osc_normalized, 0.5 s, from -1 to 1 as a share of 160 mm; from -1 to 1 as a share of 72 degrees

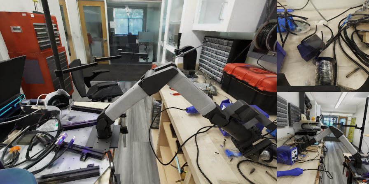R 602 -133 22, 82 -17 -55, -19 -98 3, 52. Camera 131 -487 467, 4 90 -44, 100 -4 3

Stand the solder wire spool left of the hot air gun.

[-0.098, -0.033, 0.070, -0.004, 0.002, -0.007, 0.67]
